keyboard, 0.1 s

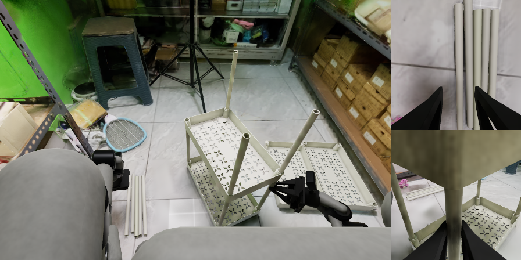R 266 601 318, -93 8 36, 36 0 93, 14. L -293 716 377, -3 98 20, 99 0 16, 36. Base. Camera 827, 0 72 70, 100 -1 0

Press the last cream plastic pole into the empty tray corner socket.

R> x14 L> d1 f8 s13 k3
